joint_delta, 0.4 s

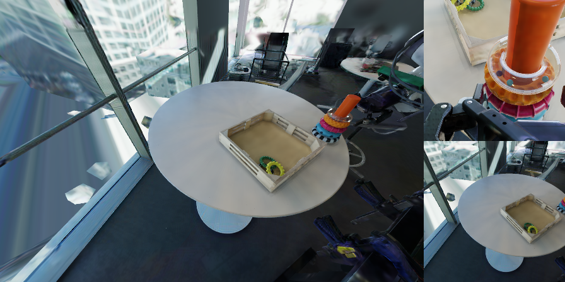R joints -30 45 -16 -102 60 98 29, 503 -229 100, 26 79 -55, 95 -31 -1, 88. Camera 344 473 449, 61 -34 -72, -48 -88 1

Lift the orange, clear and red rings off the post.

R521484502467511534496500
